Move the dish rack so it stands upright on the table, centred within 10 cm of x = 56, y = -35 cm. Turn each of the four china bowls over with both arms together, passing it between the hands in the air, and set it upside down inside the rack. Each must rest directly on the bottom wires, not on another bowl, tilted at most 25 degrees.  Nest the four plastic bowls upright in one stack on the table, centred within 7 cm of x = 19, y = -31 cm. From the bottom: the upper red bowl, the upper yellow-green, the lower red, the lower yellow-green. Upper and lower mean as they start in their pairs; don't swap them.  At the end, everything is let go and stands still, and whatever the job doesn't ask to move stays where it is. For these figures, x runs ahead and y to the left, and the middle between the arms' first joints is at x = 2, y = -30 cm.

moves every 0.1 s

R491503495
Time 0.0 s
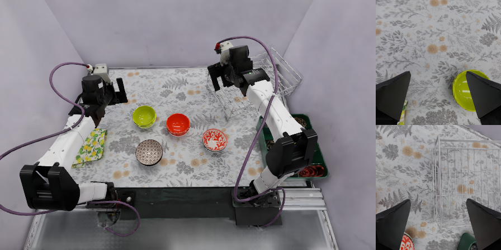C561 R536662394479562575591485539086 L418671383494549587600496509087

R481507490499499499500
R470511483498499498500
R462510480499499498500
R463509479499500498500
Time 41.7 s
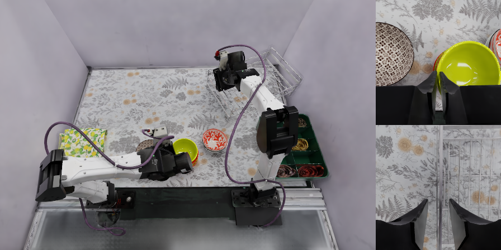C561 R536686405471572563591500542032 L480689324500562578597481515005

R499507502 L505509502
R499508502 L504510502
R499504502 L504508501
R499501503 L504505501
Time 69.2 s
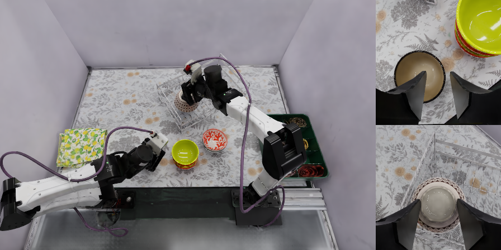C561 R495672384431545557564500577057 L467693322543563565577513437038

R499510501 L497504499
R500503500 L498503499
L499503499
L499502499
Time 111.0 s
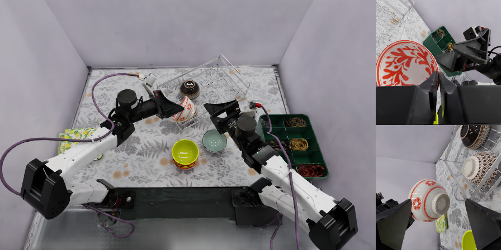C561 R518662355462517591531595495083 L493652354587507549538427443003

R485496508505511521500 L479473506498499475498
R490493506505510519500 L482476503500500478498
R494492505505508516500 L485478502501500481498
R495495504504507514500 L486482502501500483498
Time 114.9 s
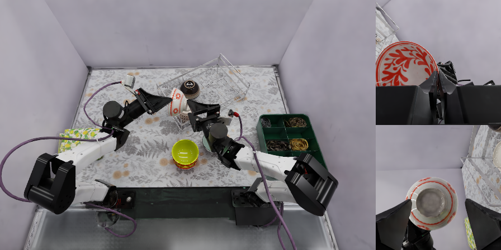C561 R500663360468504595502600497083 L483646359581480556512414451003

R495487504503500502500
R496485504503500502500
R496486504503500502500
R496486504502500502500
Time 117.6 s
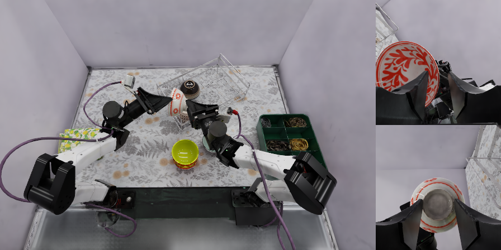C561 R499659361468501595501600499049 L483646359581479555512414451033

hold
hold
hold
hold
R509501500500500499490 L494502498
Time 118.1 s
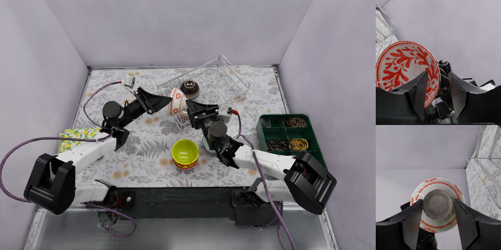C561 R499659361468501595501600500049 L483646359581479555512414451034

R519501501500500497490 L487503496
R524501506500498490490 L477507490500501501500
R524497512501496484490 L468507487
R518497515501493478490 L486510487502502507500
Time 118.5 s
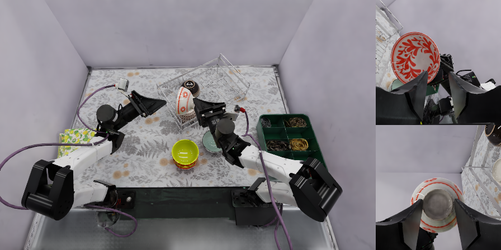C561 R507660364470503595508600500049 L475648357580480557514414451034

R511502517500490473490 L509513488502504512500
R505500518500488471490 L529517492502505517500
R504495518501488471490 L537522496501505521500
R504496519501488471490 L536521503503503522500
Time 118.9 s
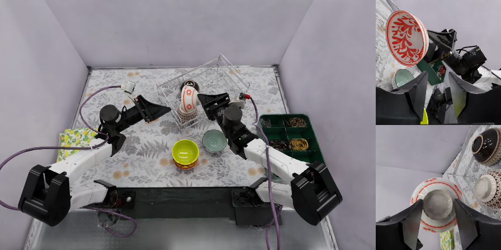C561 R512661370466510593532595501049 L483652352586489550521418447034

R504501519500488470490 L533523508503501522500
R505505520499489469490 L532530511502499523500
R506505520499489469490 L531534511502499524500
R507503520500489469490 L530533510502499524500
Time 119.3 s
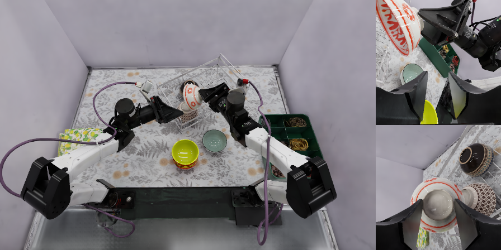C561 R515663378463520591556583504049 L493658352588504547534425443034

R509501521500489469490 L529531509503499524500
R510501521500489469490 L528531509504499524505
R511501521500489470490 L527532508504500524505
R512502520500490470490 L526533508504500524505
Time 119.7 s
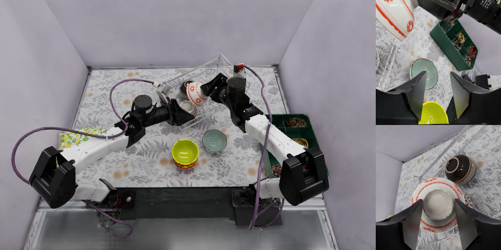C561 R518664385463530588576565510049 L503666352587520545546435439038

R513502519500490470490 L525534507504500524500
R513502519500490469490 L525534506504500524500
R513501520500490469490 L524534506504501524500
R515501521500490469490 L523534506504501524500
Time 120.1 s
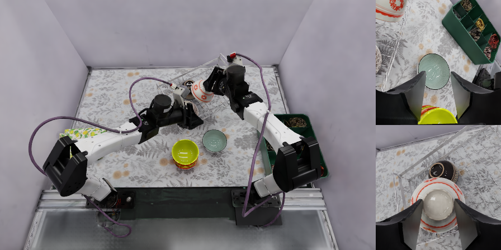C561 R522665393465539585589542517049 L512675353582536544557448436039

R516502520500491470490 L521534506504501523500
R517503520500491470490 L520535505505501523500
R517504519500491469490 L520535504505501523500
R518506520499493473490 L515532505504501521500
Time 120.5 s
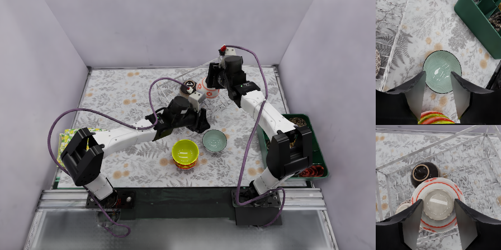C561 R524667400469547583595518526049 L519685353575550543563462432039

R519507520499495478490 L510526505503501518500
R520507518499497483490 L504521505503500515500
R518505514500498486490 L502515504503500512500
R513503508500498491490 L502511503502500509500
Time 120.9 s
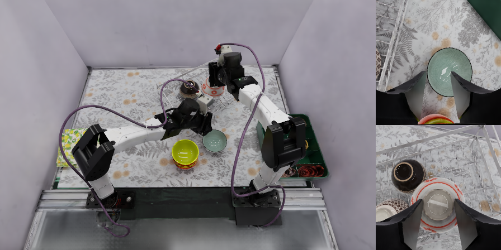C561 R529672405473552581596504529049 L521691353569558544567472431039

R508501505501499494490 L502509502501500507500
R506500503501499496490 L502507503501500506500
R505502503501500497490 L502506503501500505500
R505504503 L503506502501501505500
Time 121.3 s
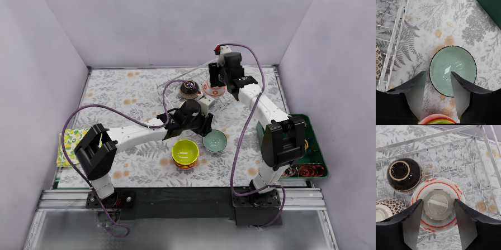C561 R529672406474552581595502530049 L521693354567560544568475431039

R505508503 L503505502501501505500
R505510502 L503505502501501505500
R505509501 L503503501501500504500
R505505501 L503503501500500503500
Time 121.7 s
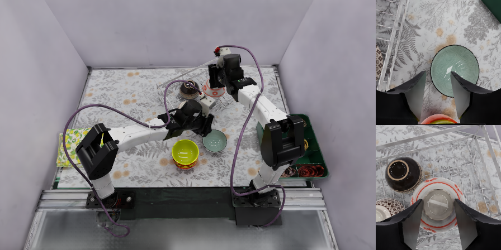C561 R529675406474552581595501530049 L521694354566561544568477430039

R505502501 L503502501
R505500502 L503502502
R505501501 L503501502
R505501501 L503502502
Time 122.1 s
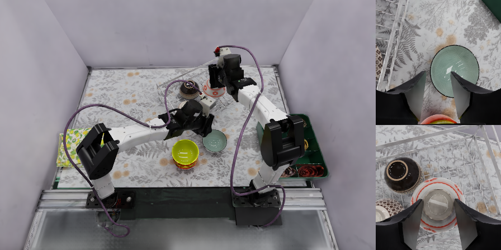C561 R530674406474552581595501530049 L521694354565561544568477430039

R504501501 L502501501
R502501500
hold
hold
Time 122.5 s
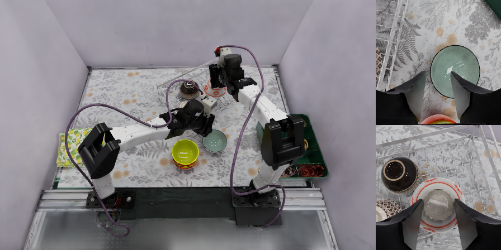C561 R530675407475552582596499530049 L522695354564563544568478430039

hold
hold
R501511501 L501505501
R503522503 L501510502
R503535503 L501517502
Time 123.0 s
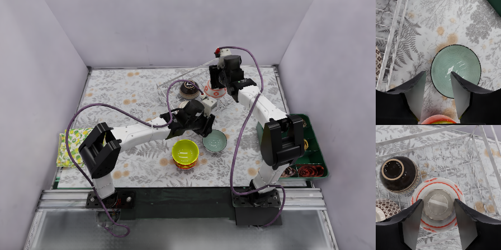C561 R531678407475553581596499529049 L522696354564564543569479430039

R502540503 L501521503
R500534503501499502490 L500521503
R498516505504499502490 L498518501
R497505506505499503490 L498520501
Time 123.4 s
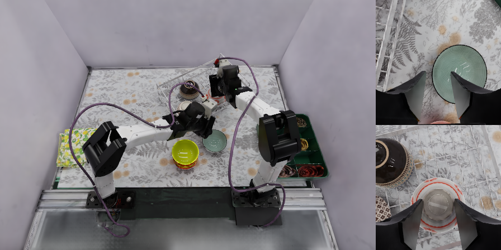C561 R532691406477556579596499529049 L522701354564564543569479430039

R497501507506499503490 L498519501
R497504505505499502490 L498521501
R498509503503499502490 L497522500
R498510502 L497518500
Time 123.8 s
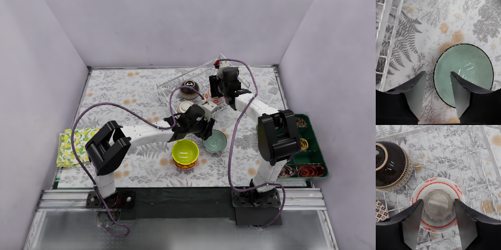C561 R532692407476554581596499529049 L522705355564564543569479430039

R498508502 L497514500
R498507502 L497512500
R498507502 L497513500
R498506502 L496513500
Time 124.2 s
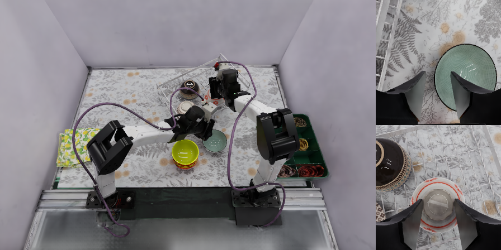C561 R532695407476553581596499529049 L523707355564563544568479430039

R498504501 L496513499
R498504500 L495510499
R499504499 L496508499
R499504499 L495508499
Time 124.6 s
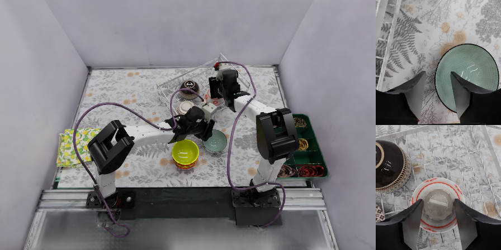C561 R532695408476552582596499529049 L523708355564563544568479430039

R499504498 L495508499
R499504498 L496507499
R499504498 L499502499
R499504498 L501499500
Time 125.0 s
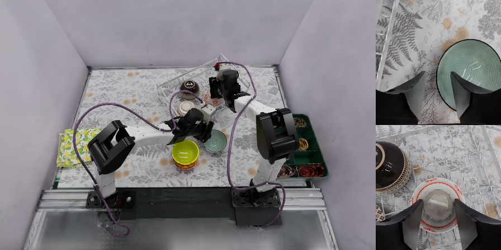C561 R532695408475551583596500529049 L522710354564563544568479430039

R499504497
R499504497
R499504497
R499504497
R499504497
R499504497
R499504498
R499504497
R500504498
R500504498
R500504498
R500504498
R500504498
R500504498
R500503498
R500504498
R501503498
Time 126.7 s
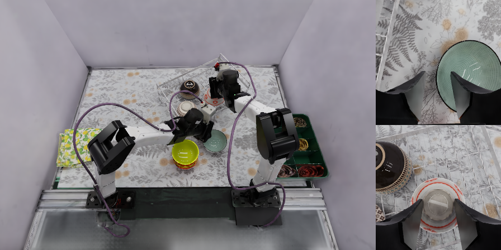C561 R532695408475550583596500529049 L522710354565562544568479430039

R501503498498500499516 L499500500500500500461
R501503498498500499516 L499500500500500500461
R500503498498500499515 L499500500500500500474
R500498502
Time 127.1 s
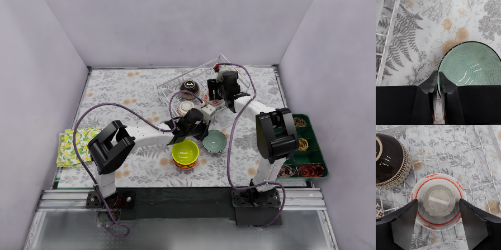C561 R532697407475554581595500530064 L522710354564562544568479430004

R500494504
R501494504
R501494504
R501494504 L500489500
R500494503 L500479500
R500495503 L499464499500499499497
R500494503 L498449499499498497497
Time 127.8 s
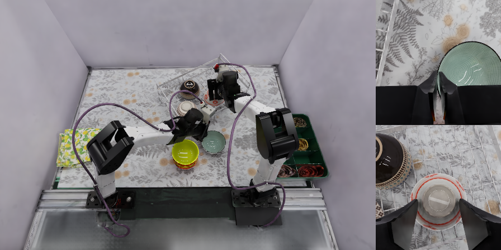C561 R532697407475554581595500530064 L520710353562566543569479431004

R500495503 L501446501501497495497
R501483501 L502434505500492487497
R501472498 L502427507499487480497
R500461491501501507500 L498424506497482475497
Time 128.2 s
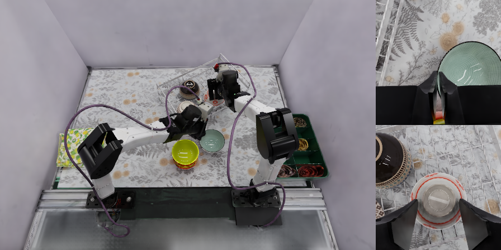C561 R532696406475555580595500530064 L518700351562565543572474435004

R497451483501502513500 L493423506496479473497
R494448478501503521500 L488429504494478473497
R491452476501503527500 L486434503492479473498
R490465473499503530500 L484437503491479472497
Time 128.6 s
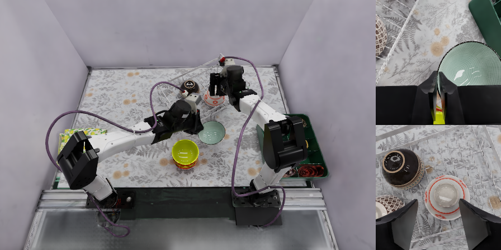C561 R531683402469550581595515527064 L513685350566555551575456451004

R489480469496503531500 L482437502490480472498
R486483470495502532508 L480437501490480472497
R484478472497502533508 L480436501490481472497
R484472473499503533509 L478437501490481471497
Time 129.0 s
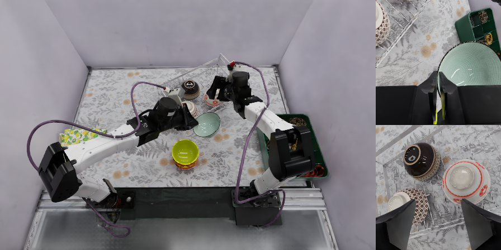C561 R528683393460547579589542520071 L506672349567548557571437469004

R484471473501503534500 L475440501489482471497
R484471473501503534506 L471443502489483471497
R484471474501503534500 L469445502489484471498
R488474483502502525500 L479456502493488477497
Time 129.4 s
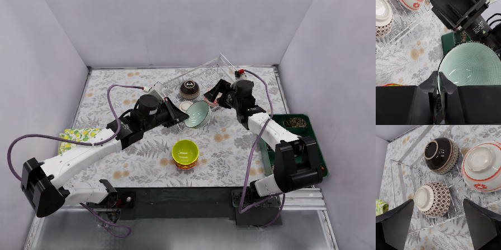C561 R524679385453538579575565513077 L496660350565540565560421489004

R488474482502502525500 L477462502493490476498
R487474480502502526500 L473467503493491474497
R489479481502501522500 L478473504494493478497
R488477479502501524508 L478478510496492475497
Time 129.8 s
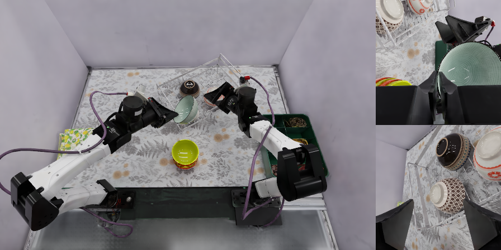C561 R523676381450531581561579508078 L486659351562538569549413504004

R485474478503501526508 L483484512498493472497
R484475472502501529506 L485501513498492469497
R483474470501501530500 L487506518499491468498
R488473480503501524500 L498487515504494471498
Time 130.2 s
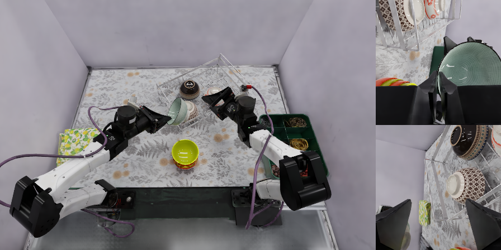C561 R518674373445521581541591504084 L479673352560537571533408520004

R489473481503502525500 L504480517507494469498
R491475481502503525500 L506477520509493469497
R493480482502503521500 L505478518509494472498
R492477480502504523500 L508477515508494476498
